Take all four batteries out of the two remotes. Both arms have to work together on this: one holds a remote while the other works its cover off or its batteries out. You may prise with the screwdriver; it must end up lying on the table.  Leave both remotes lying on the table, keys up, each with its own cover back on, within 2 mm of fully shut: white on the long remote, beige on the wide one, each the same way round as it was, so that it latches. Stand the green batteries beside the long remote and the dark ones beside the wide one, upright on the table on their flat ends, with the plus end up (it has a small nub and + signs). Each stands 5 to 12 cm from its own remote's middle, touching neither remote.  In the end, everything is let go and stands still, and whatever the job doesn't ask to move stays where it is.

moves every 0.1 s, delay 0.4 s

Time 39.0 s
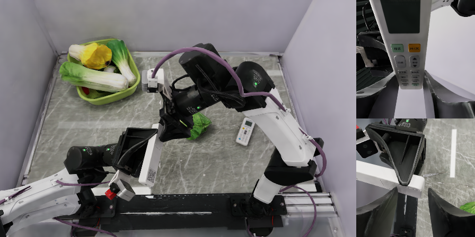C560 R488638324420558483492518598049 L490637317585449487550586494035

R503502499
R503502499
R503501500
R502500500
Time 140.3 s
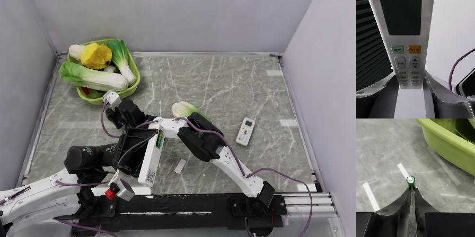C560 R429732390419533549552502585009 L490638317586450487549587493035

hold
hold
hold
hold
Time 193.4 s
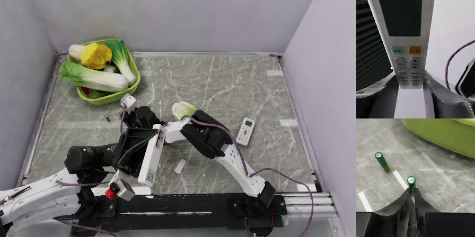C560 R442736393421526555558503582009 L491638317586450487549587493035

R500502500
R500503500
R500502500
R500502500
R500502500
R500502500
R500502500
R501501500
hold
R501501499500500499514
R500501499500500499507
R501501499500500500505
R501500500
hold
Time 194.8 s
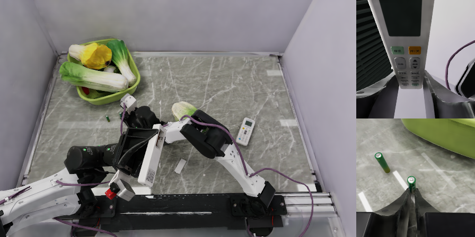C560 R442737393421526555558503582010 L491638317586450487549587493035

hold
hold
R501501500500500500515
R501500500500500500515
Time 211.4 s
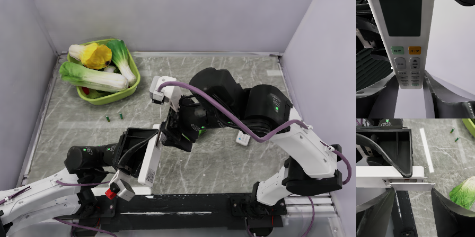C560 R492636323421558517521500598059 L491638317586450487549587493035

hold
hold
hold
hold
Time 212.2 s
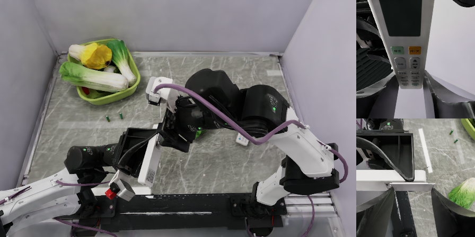C560 R491635322421558518521498598059 L491638317586450487549587493035

R500502499
R500503499
R500504500
R500505500
R500503500
hold
R500497500
R500497500
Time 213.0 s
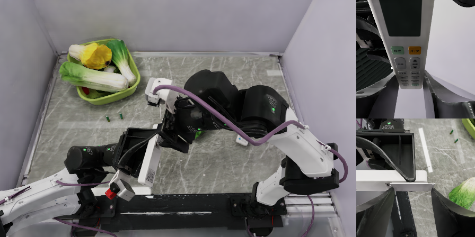C560 R490636322421559518521498598059 L491638317586450487549587493035

R501497499
R501498499
R501497500
R501498500
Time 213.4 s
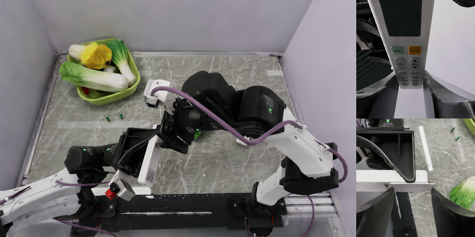C560 R490637322422560518521498598059 L491638317586450487549587493035

hold
hold
hold
R499502501
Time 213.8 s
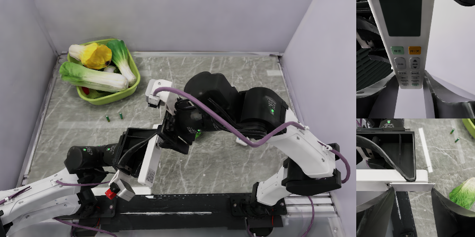C560 R491636322421558518521498598059 L491638317586450487549587493035

R499502501
R498503501
R498504501
R498504501
R498503501
R499504501
R499505500
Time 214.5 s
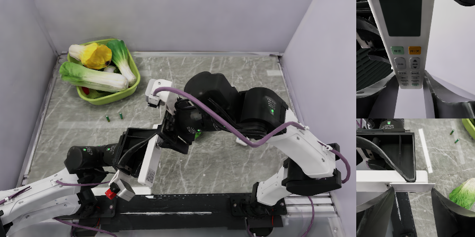C560 R490637322421558518521498598059 L491638317586450487549587493035

R500506500
R500506500
R499505500499500498500
R497503500499500496500
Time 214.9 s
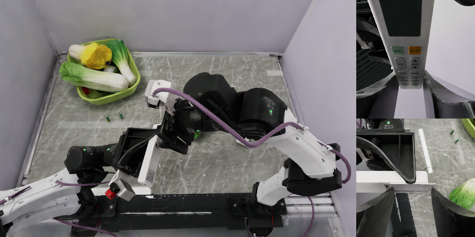C560 R490637322421558518521498598059 L491638317586450487549587493035

R497503499499500495500
R496503499498500493500
R498507499498500493500
R499508499498500494500
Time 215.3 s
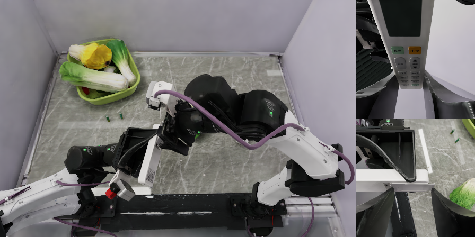C560 R490638322420558518521498598059 L491638317586450487549587493035

R500509500499500495500
R499509500499500495500
R499508500499500496500
R499507500499500496500
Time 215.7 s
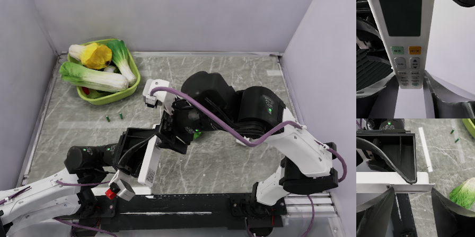C560 R490636322422559518521498598059 L491638317586450487549587493035

R499506500499500497500
R498505500
R498504500
R498504500
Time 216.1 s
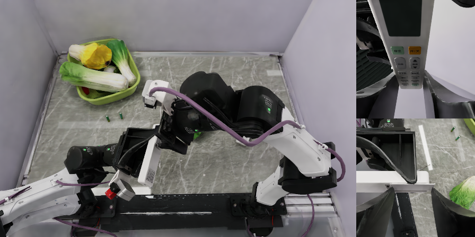C560 R490637322423561518521498598059 L491638317586450487549587493035

R498502500
R498501500
R498501500
R498501500
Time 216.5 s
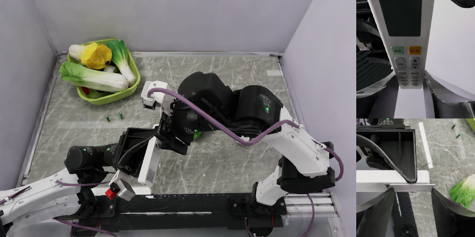C560 R490638322424562518521498598059 L491638318586450487549587493035

R497501500
R498501500
R498501500
R498501500
R498501500
R498501500
R498501500500500500514
R499500501500500500507
hold
R502498499 L499498503
R504497498499497501500 L499498503
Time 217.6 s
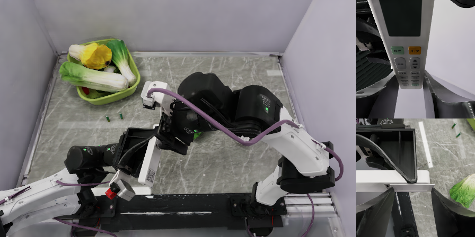C560 R490638322424563518521498598060 L491638318586451487549587493035

R504497499498495501500 L499498503
R504497499497493502500 L499498501
R504497498496491502500 L499498501
R505497497495490501500 L499498501
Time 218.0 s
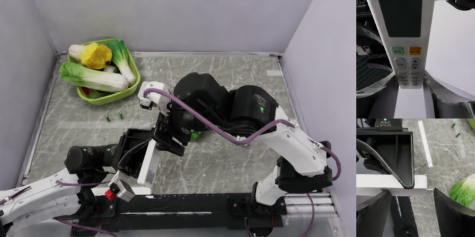C560 R489639322425563518522498598067 L491639317586451486548587493035

R505496497496489501500 L500499502
R506496497496489501500 L500499502
R507495497496489501500
R508495496497492501500
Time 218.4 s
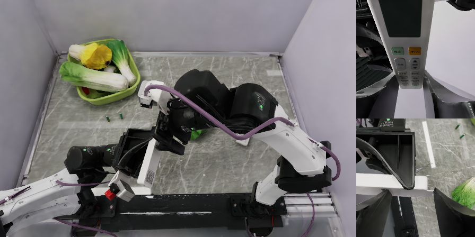C560 R488639322424563513518501598066 L491638317586451486549587493035

R509495496498494501500
R509495496500496501500
R509495496500496500500
R510495496500497500500
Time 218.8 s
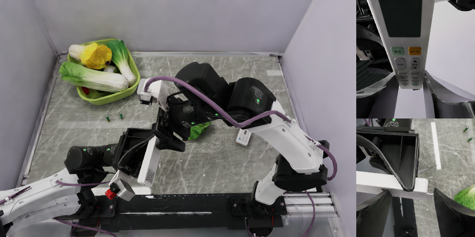C560 R488640323422563504511506599066 L491638317586450487549587493035

R509495496
R509496496
R508496497
R506496497
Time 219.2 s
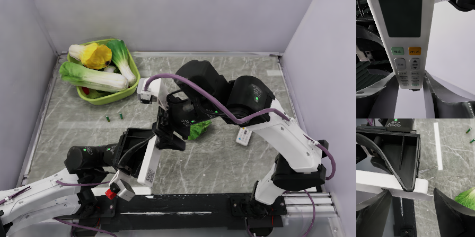C560 R487640323422563502508507599066 L491638317586450487549587493035

R504496498
R501495501
R500494502502501503500
R499494502502501503500
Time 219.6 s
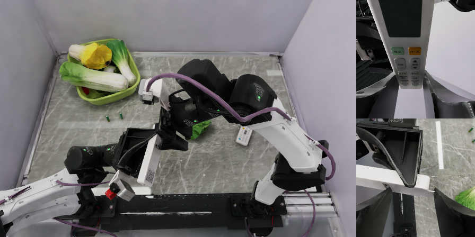C560 R489640321423564499506508599066 L490638317586450487549587493035

R499495502502501503500
R498496503
R497499503
R496501504
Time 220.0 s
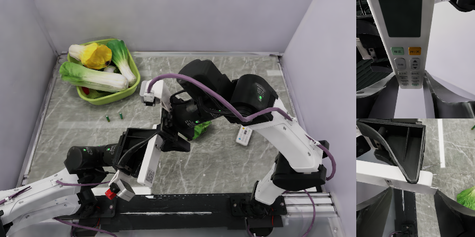C560 R490640321423564499505509599066 L490638317586450487549587493035

R497503503
R498504503
R498505502
R499504502
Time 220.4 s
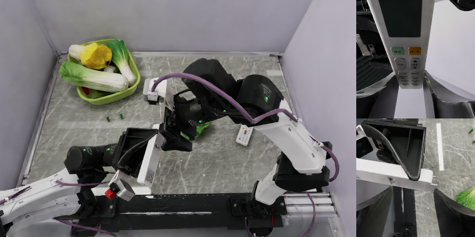C560 R490638321421562499505507600066 L490638317586450487550587493035

R499503501
R500502501
R500502501
hold
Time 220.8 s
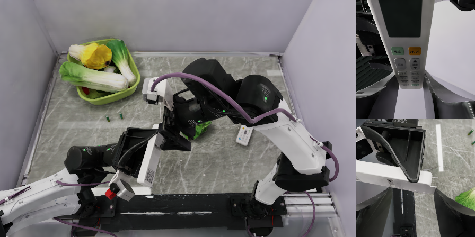C560 R490638321421562500505507600066 L490638317586450487550587493035

hold
R499502500
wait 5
R501501503499500499492
R501499505499500499492
R503499508499500499481
R504496509500499500487
R503496507501499501490
R500497504
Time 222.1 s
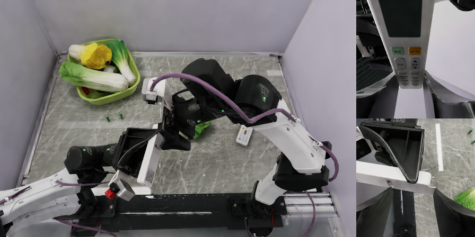C560 R490638322422562500506507600062 L490638317586450487550587493035

R498498499501497501500
R496498498
R495499499
R494499499
